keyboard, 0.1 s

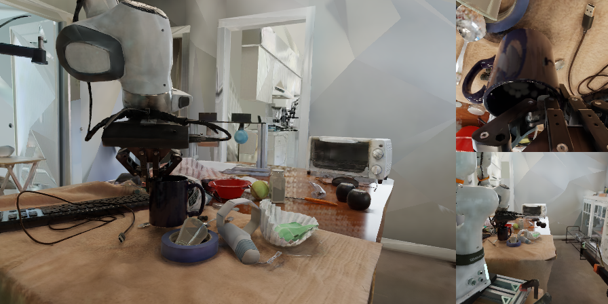R -160 133 601, -6 91 41, -99 -1 -13, 9. Camera 246, 0 9 100, 100 -3 0

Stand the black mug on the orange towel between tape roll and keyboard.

> f3 x9
